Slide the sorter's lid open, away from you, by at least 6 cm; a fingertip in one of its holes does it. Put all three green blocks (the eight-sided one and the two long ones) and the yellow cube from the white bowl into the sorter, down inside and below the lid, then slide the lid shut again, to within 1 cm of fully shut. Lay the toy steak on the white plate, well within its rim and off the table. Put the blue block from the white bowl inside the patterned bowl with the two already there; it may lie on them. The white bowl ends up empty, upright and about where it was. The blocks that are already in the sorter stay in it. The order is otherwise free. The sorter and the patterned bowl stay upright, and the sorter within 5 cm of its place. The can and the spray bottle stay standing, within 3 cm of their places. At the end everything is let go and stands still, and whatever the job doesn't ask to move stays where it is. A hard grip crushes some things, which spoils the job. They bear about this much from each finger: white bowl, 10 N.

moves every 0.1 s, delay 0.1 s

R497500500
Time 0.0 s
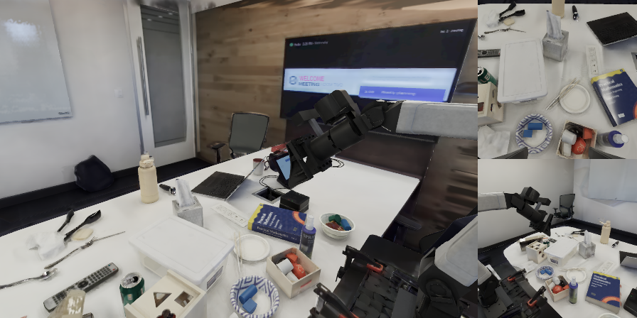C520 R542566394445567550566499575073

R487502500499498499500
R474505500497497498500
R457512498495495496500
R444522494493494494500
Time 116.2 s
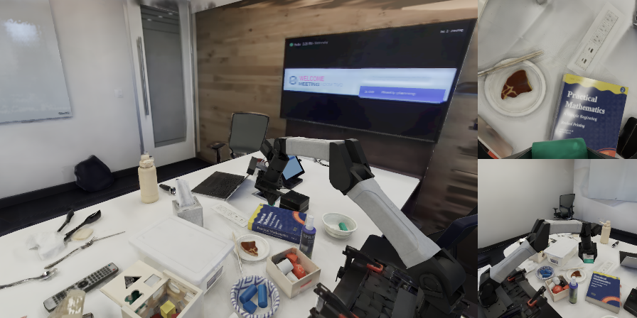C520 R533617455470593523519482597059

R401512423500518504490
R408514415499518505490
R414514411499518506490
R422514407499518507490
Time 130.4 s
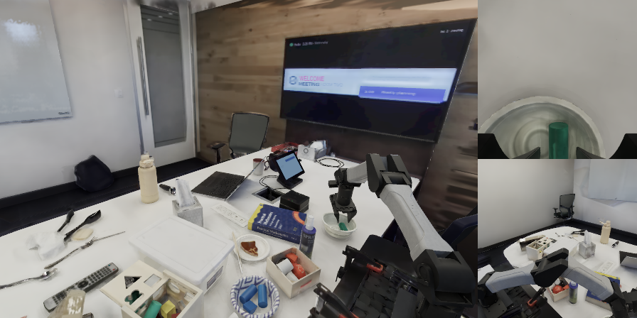C520 R626655476519591537598484488043

R501504499
R501498501
R500498502
R500498501
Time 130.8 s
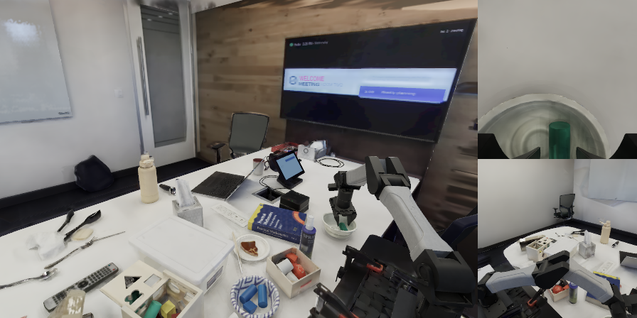C520 R626657475519592535598484489043

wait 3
R500504499
R500508498499500499500
R501509498
R501512498
R501513498
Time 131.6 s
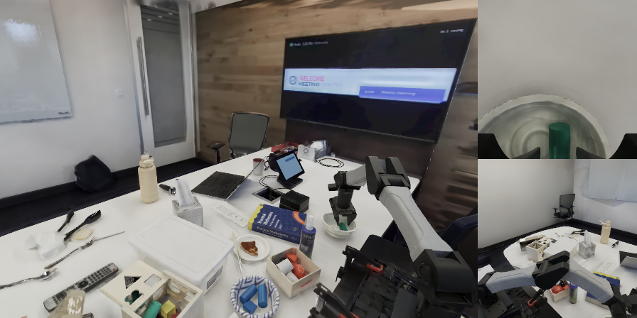C520 R626658475519592535598484489043

R501513499
R501510499500500499500
R501509499
R502509499
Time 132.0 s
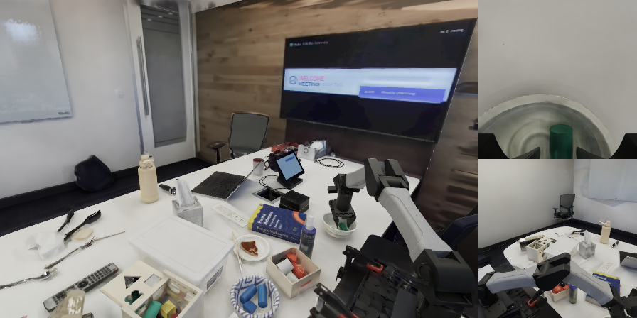C520 R626660475519592535598484489043

R502510498
R502509497499500498500
R502507498
R502504499
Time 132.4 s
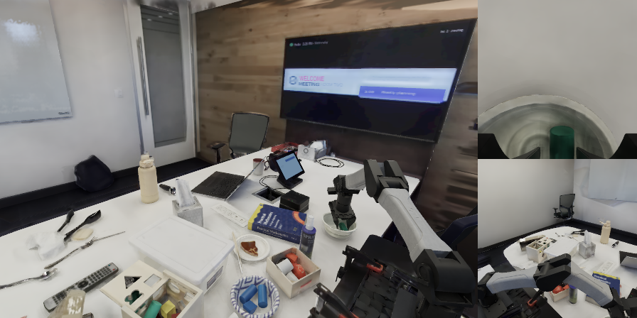C520 R626662475519592535598484489043

R502504499
R502504498
R502504498
R501503498
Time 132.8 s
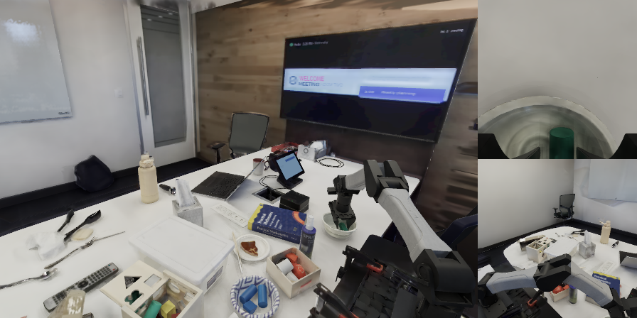C520 R626662475519591536598483489043

R501503497
R500502498
R499501499
hold
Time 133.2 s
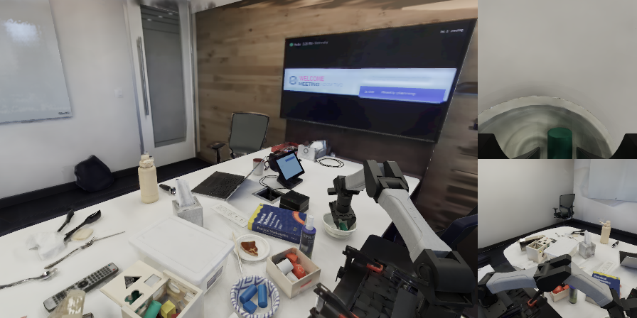C520 R627663475521591535598482489043

hold
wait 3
R499501499500500500460
R499500500500500500460
R499501499500500500472
